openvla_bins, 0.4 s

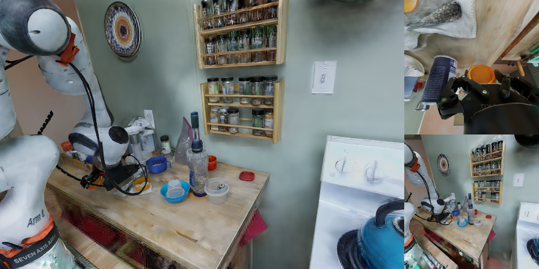R -459 203 874, -55 59 59, -48 36 -80, 78. Camera 519, -9 -93 -35

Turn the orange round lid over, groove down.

130 143 133 128 128 128 110
